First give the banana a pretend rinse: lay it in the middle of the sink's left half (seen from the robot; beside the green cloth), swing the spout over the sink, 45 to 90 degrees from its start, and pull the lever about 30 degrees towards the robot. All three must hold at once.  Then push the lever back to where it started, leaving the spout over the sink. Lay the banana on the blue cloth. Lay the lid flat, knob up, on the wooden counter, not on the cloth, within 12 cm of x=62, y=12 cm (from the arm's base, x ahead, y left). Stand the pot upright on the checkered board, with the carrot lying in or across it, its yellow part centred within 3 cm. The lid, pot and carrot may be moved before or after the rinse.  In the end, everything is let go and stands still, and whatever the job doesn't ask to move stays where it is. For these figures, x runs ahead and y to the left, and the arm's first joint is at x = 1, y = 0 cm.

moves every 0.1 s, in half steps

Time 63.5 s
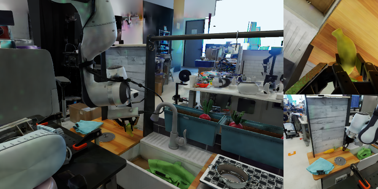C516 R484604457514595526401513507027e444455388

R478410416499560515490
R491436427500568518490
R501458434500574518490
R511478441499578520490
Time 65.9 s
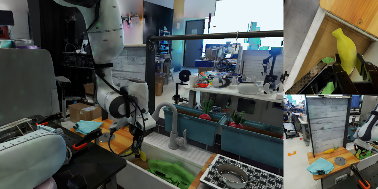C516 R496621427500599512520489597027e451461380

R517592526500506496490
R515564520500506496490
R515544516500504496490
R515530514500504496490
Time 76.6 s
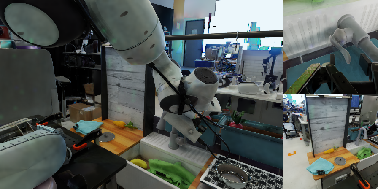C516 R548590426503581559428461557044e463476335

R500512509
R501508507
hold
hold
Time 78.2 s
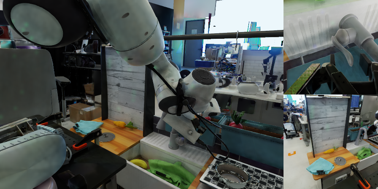C516 R548592427505581558428463558044e463477337

R495498502
R495498502
R495498502
R496498500
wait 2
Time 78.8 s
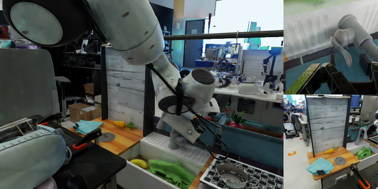C516 R548592427505581558428463558044e463476337

R500498500499500502460
R500500500500498500460
R500500500500498500460
R500500500499500502469
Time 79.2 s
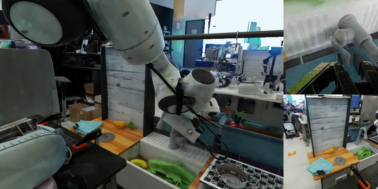C516 R548592427505581558428463558018e463476336

R500500500499500502478
R499500502499500502487
R499500502499500502487
R499500502499500502487
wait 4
R496500498504500495490
R495500496511500492490
R491500491522500482490
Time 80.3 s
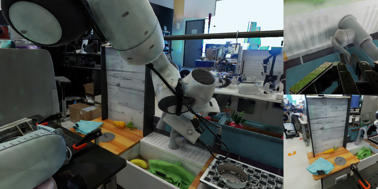C516 R547592427505581559427463557014e463477335

R485500489531500473490
R483500485538502467490
R482502482541502464490
R482504482544504463490
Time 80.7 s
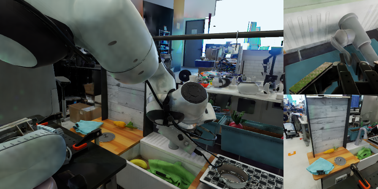C516 R546592425515569571421465550014e461485323

R482506482544504463490
R483506485538504467490e443626406
R485506489534506472490e444614427
R490504493522506482490
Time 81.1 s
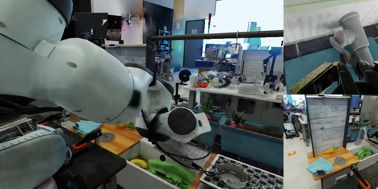C516 R544593423523553582415469544014e455499310

R493502497514506489490
R494500499509506495490
R496500500505506498490
R496500500504506497490
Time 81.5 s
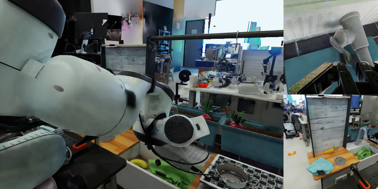C516 R544593423525550583415470543014e452503308

R496500500503506499490
R496500500503506499490
R496500500
R497500501
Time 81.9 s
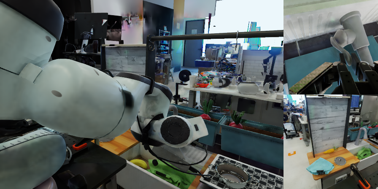C516 R544593422527549583416470545013e452504308

R498498504498500504490
R499498506491500509490
R504496511483498516490
R507494514473498525490
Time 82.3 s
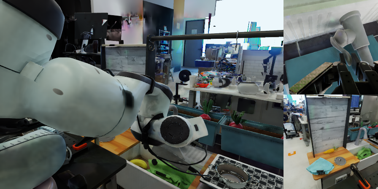C516 R544593423527550582417469546013e453502309

R511492519463498531490e564356597
R513492519456496537490
R514494522453496537490
R516496523452496539490
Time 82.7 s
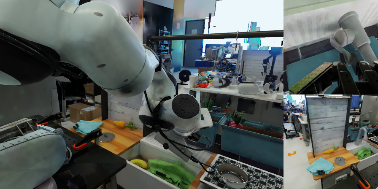C516 R545592424519565574422464551013e460486320

R516498523456496537490
R516498521457496535490
R513500519463496531490
R512500517467498527490
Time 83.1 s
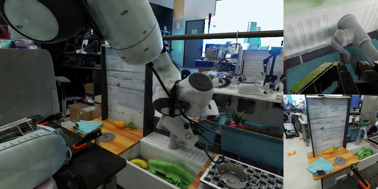C516 R547591426506579562427462556013e463475336

R509502513476498517490
R506502512483500512490
R505502509488500507490
R505500509491500505490
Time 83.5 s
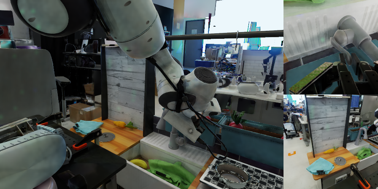C516 R548591427502582557428461558013e463473341

R503500508491500505490
R503500508491500505490
R503500508491500505490
R503500508491500505490
R492480494491500505527
R480460482491500505527
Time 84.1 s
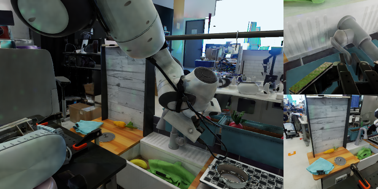C516 R547592427502582557428461558018e463472340

R472430447491504505526
R476396415489508504517
R474386379484524506508
R464390357478538509500
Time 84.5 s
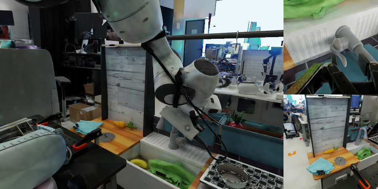C516 R542584415501583555434459563040e460461334

R438416362471552515500
R416440374467560518500
R392464415463566518500
R378478453463568518500
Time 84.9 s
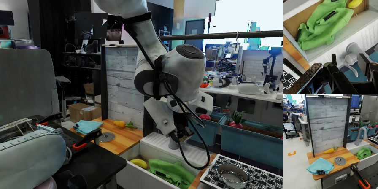C516 R528581397503590544460461583040e454444332

R372492499461568517500
R375498533462568515500
R405514579466564510500
R434530610471558506500
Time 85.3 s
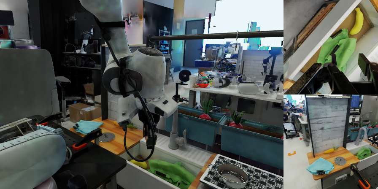C516 R506588398501596527490473596040e449434348

R465538634477546502500
R485544643483538499500
R500536635489528495500
R509528624495522493500
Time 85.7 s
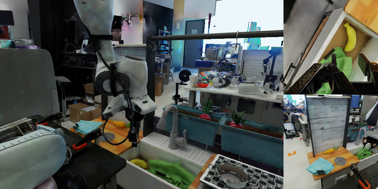C516 R492597415499599514512486598040e444438373

R526512590497514492500
R540498566500508491500
R548488547503506490500
R550482544504504491500
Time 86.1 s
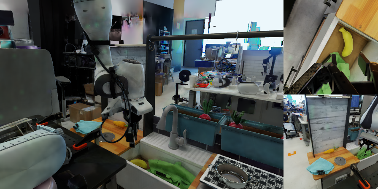C516 R491600419500599512516488598040e443441379

R545480544504502491500
R541480548504502491500
R534482545503500493500
R519490534
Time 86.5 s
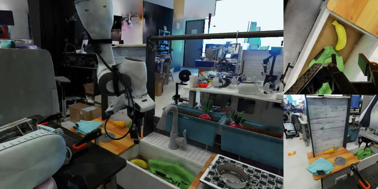C516 R496598423503599514517486597040e442441380

R509498518
hold
R499504493
R500502491
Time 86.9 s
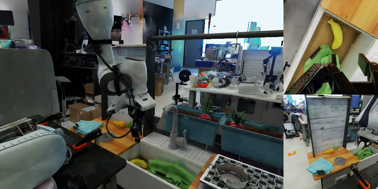C516 R497598425504599514517486598040e442442381

R498498495
R498496499
R497496501
R498496499
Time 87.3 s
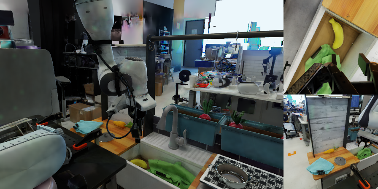C516 R497598424504599514516486598040e442442381

R498496499
R498496499
R498496499
R498496499
R498496499
R498496499
R498496499
R497496501
R497496501
R497498501
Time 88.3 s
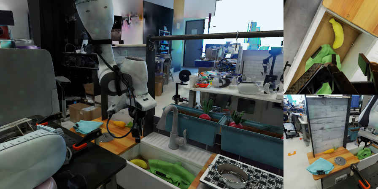C516 R497598424503599514516486598040e442442381

hold
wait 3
R504522506500502500508
R511544514499504502508
R514584522499504502506
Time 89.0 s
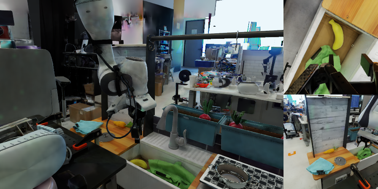C516 R496599425503599514517486597048e443443381

R517620528
R518648531
R518664533
R519652529
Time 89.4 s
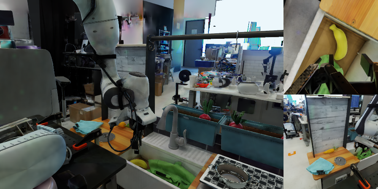C516 R496615427499599513518487597048e447456384

R523634526501502494500
R520606523499502493500
R519582520500502491500
R516558517500500491500
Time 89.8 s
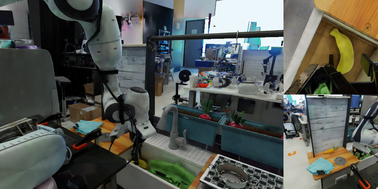C516 R495629428499599513519488597048e449469387

R515544511500500491500
R514532507500500491500
R514524507500500491500
R513522506500500491500
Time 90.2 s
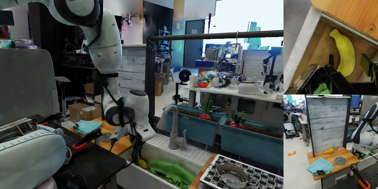C516 R496631429499599513519487597048e449472387

R513520506499500493500
R511520505499500493500
R511520505499500493500
R509520504499500493500
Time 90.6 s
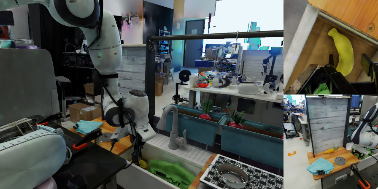C516 R496632430501599514519487597048e449473387

R506516501
R505508498
R505502498
R505496498
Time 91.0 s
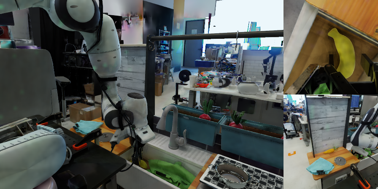C516 R497634430503599513518487597048e448475389

R504494497
R499494497
R496496498
R494496499
R494496499
R494496499
R494496499
R495496497
R494496499
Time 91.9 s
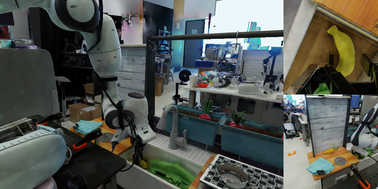C516 R498634430503599513519487597048e448475389

R494496499
R494496499
R496496500
R496496500
R497496501
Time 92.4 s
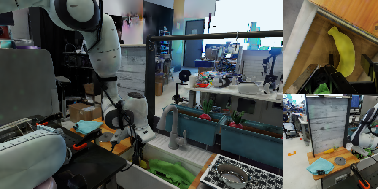C516 R497634430503599513519487597048e448475389

hold
hold
hold
hold
hold
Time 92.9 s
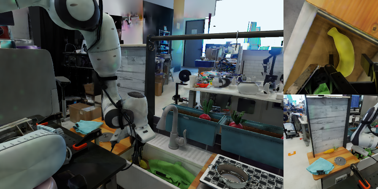C516 R497633430503599513519487597048e448474389

R501502498500500500460
R501502498500500500460
R503502499500500500460
R503502499500500500465
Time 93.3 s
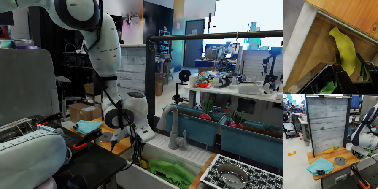C516 R497633430503599513519487597025e448474389

R503502499500500500473
R503502499500500500476
R503502499500500500476
R503502499500500500476
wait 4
R495476493
R485452484
R484414479
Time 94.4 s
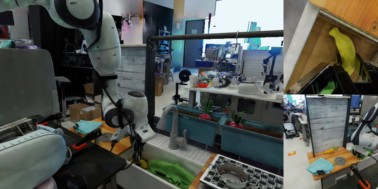C516 R497632429502599513520487597024e448472388

R483382474
R484358477
R481344475
R469330485500508500490
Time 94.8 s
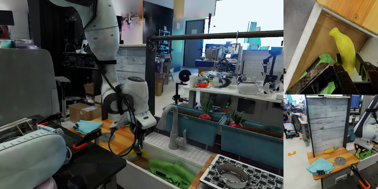C516 R498617427503599513520486597024e447459386

R461318493499514502490
R425350533497524501490
R391384570494532499490
R367440602493536497490
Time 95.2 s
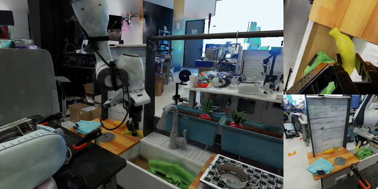C516 R493595431503599514528486595024e437440386

R357484618494538495490
R364506617494538495490
R378512610495538491490
R394512606495540491490
